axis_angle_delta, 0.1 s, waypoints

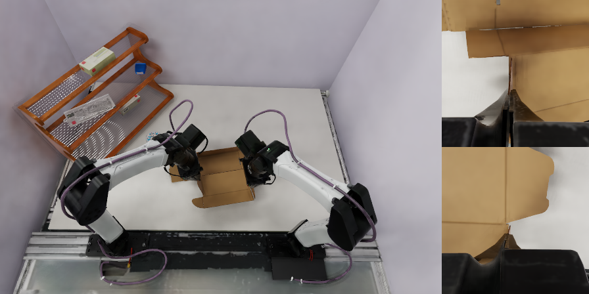R 194 -148 103, 25 7 -97, 22 -98 -2, 0. L 222 44 90, 22 -26 -94, 25 -92 31, 1. Camera -184 1 969, 52 -4 -85, 0 -100 5

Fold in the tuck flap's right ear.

right position: 0.3 0.0 -0.1; rotation: 0.14 -0.99 -0.06 9.0; gripper: 1.8
left position: 0.9 0.0 0.0; rotation: 0.26 -0.81 0.52 2.1; gripper: 0.0
